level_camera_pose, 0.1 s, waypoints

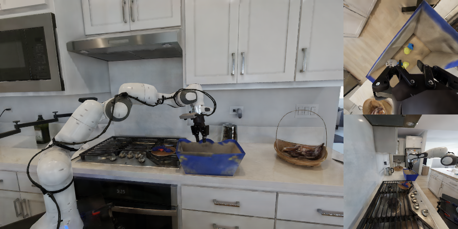R 168 332 971, 7 98 -18, -54 19 82, 54. Camera 519, 0 17 99, 100 3 0
R542583493507598482446519582054

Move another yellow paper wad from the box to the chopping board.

R543586493505598482444517581055
